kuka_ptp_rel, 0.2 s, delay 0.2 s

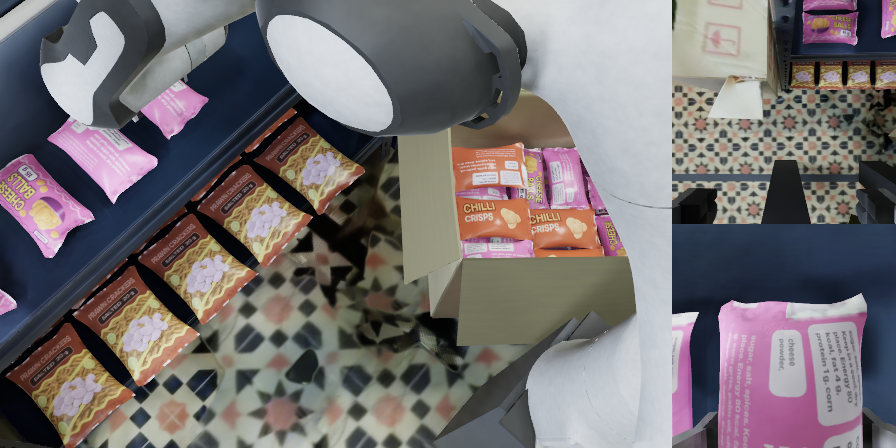R joints 10 41 -4 -106 9 148 44, 633 -196 597, 1 4 -100, 2 -100 -4, 60. L joints 1 -38 0 -159 0 120 45, 329 272 868, 0 1 -100, 0 -100 -1, 78. Camera 139 -9 1316, 26 -28 -93, -73 -69 0

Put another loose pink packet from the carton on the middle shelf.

R: PTP_REL {A1 -0.06, A2 -0.12, A3 0.01, A4 -0.11, A5 0.03, A6 0.03, A7 -0.06}
R: GRIP(78.0)
